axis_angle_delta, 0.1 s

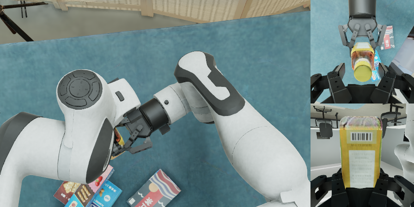R 452 63 299, -43 90 0, -90 -43 0, 48. L 452 65 404, 0 0 -100, -90 -43 0, 65. Camera 241 -27 1341, 27 -3 -96, -12 -99 0

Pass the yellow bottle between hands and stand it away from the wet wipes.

right position: 0.0 0.0 0.0; gripper: 0.9
left position: -0.1 -0.1 0.2; rotation: -0.94 0.33 -0.11 0.2; gripper: 6.5
